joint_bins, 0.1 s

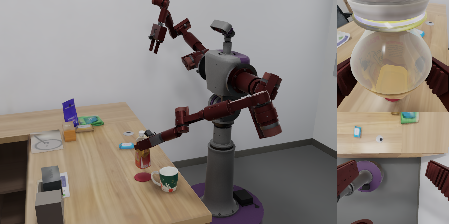R joints 71 22 -13 -108 122 119 46, 262 -478 500, 30 -1 -95, -2 -100 0, 92. L joints -24 33 44 -116 -154 9 67, 538 193 179, 38 -77 -51, -89 -45 0, 63. Camera 948 1676 906, -32 -88 -34, -94 34 0

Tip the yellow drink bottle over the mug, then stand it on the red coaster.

128 128 128 128 128 128 128 255 146 129 118 134 133 125 131 133
